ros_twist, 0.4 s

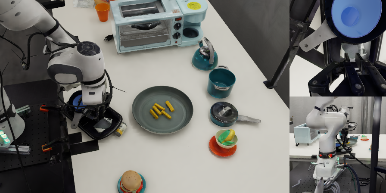R 363 -73 66, -1 0 -100, 83 56 -1, 22. Camera 363 -846 1031, 15 65 -75, 97 -23 0

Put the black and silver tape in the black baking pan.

twist: {linear: {x: 0.019, y: 0.003, z: -0.056}, angular: {x: 0.01, y: -0.01, z: 0.00}}
gripper: {position: 0.081}
